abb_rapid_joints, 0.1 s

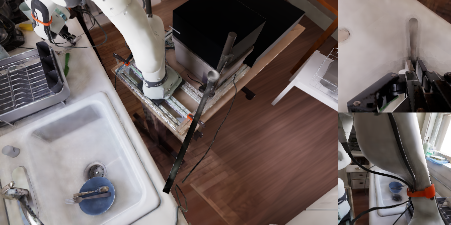R joints -45 26 -26 -125 2 148 -88, 146 -544 15, -18 -6 -98, -31 95 0, 12. Camera 358 475 918, -30 -31 -90, -72 70 0
MoveAbsJ [-45.3,26.2,-26.2,-124.7,2.0,147.8,-87.9], vmax, fine, tool0;
g_MoveTo 11.6;

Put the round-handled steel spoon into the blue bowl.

MoveAbsJ [-41.3,19.9,-29.9,-128.9,-1.7,145.1,-83.8], vmax, fine, tool0;
g_MoveTo 0.0;
